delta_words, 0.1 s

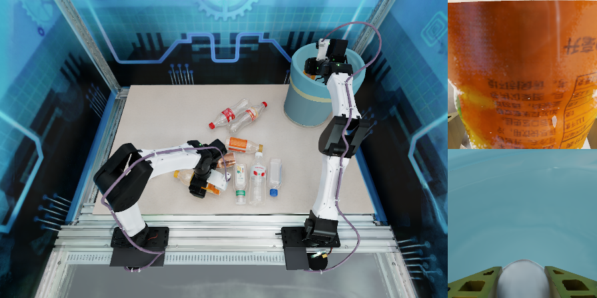R 381 628 783, 0 55 84, 100 0 0, 29. L -84 826 323, -1 100 -1, -31 -1 -95, 87. Camera 852, 0 86 50, 100 1 0

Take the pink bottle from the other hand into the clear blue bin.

R down 7 tipnear 1 close 29 L right 0 close 1
